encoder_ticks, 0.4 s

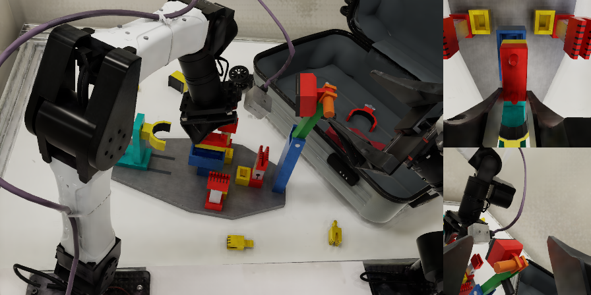R joints 80 29 26 27 26 -46, 132 -78 358, 56 75 35, 52 -65 55, 85. L joints -32 98 84 -71 19 67, 257 117 141, -9 -33 -94, -98 18 3, 24. Camera -252 190 710, 63 -15 -76, -8 -99 13
2964,2383,2340,2352,2346,1527,85,1685,3162,3009,1238,2266,2815,24

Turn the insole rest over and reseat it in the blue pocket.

2959,2515,2356,2430,2264,1587,86,1774,3031,2995,1215,2385,2589,0
